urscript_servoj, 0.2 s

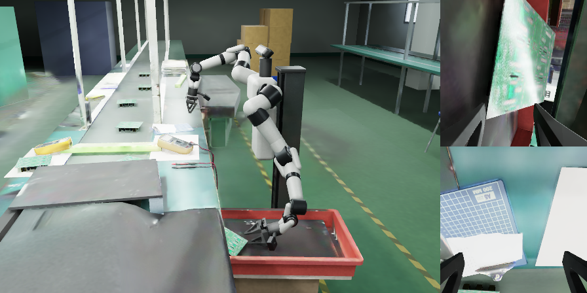R joints -24 108 -18 -120 -67 -62 -12, 357 -394 140, 18 1 -98, -3 100 0, 89. L joints 33 20 70 -71 44 71 -67, 131 499 -183, 94 -9 -34, 34 -2 94, 44. Camera 367 1867 725, -8 -94 -34, -100 8 0
servoj([-0.4110, 1.8791, -0.3061, -2.1026, -1.1711, -1.0865, -0.2158]) # right
rq_move(2) # right
servoj([0.5693, 0.3469, 1.2205, -1.2348, 0.7672, 1.2394, -1.1662]) # left
rq_move(129) # left

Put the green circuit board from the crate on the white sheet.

servoj([0.5324, 0.3239, 1.2156, -1.2340, 0.7561, 1.2332, -1.1280]) # left
rq_move(127) # left
